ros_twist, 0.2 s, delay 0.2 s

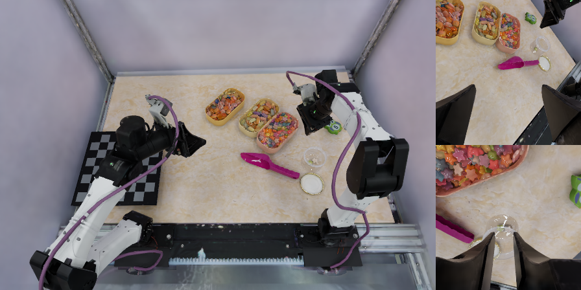R 350 -279 132, 28 13 -95, 44 -90 1, 24. L 240 125 273, 63 -72 -29, -57 -68 47, 86. Camera -171 20 953, 49 3 -87, 1 -100 -4

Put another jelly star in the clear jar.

right_twist: {linear: {x: 0.155, y: 0.075, z: -0.087}, angular: {x: 0.01, y: -0.07, z: -0.10}}
right_gripper: {position: 0.023}
left_twist: {linear: {x: 0.000, y: 0.000, z: 0.000}, angular: {x: 0.00, y: 0.00, z: 0.00}}
left_gripper: {position: 0.086}
